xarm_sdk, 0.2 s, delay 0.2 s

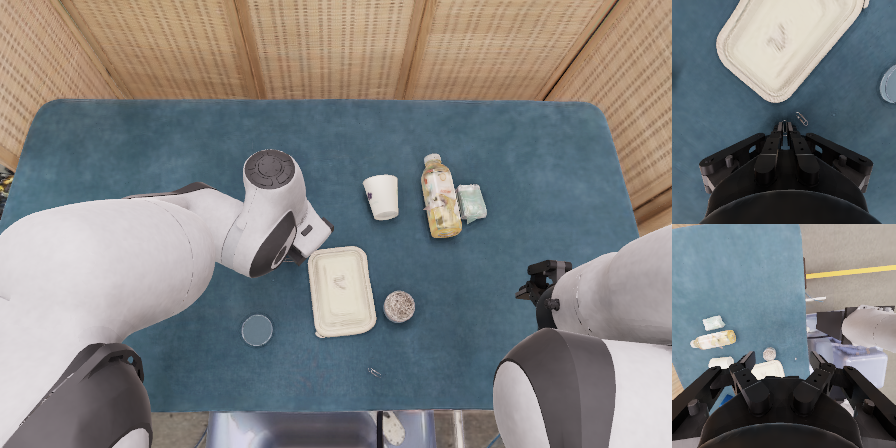R 335 -254 309, 1 0 -100, -100 3 -1, 85. L 523 95 20, 0 0 -100, -79 61 0, 7. Camera 250 -12 859, 36 2 -93, 8 -100 1
right.set_servo_cartesian([335.3, -253.9, 308.9, -179.6, 0.0, -92.0])
right.set_gripper_position(850)
left.set_servo_cartesian([522.9, 95.1, 19.9, -179.7, 0.0, -127.7])
left.set_gripper_position(66)

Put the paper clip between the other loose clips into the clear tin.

left.set_servo_cartesian([520.3, 93.6, 29.8, -180.3, -0.1, -125.3])
left.set_gripper_position(0)
